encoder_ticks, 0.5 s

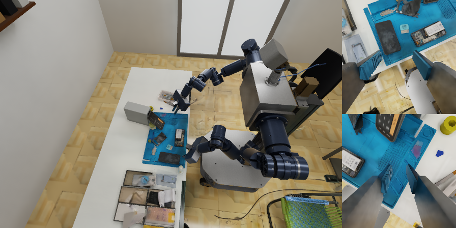R joints 141 -89 28 81 33 -81 -148, 500 -137 79, 37 24 -89, 52 -85 -2, 26. L joints -85 -125 133 -132 40 113 14, 386 224 132, 46 -20 -87, -40 -92 0, 56. Camera 420 710 1197, 7 -59 -80, -99 -12 -1
3657,1033,2365,2964,2419,1121,369,26,1086,626,3561,546,2499,3333,2209,56

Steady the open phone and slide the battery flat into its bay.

3716,958,2233,2892,2552,1266,183,26,926,765,3475,837,2071,3176,2310,56
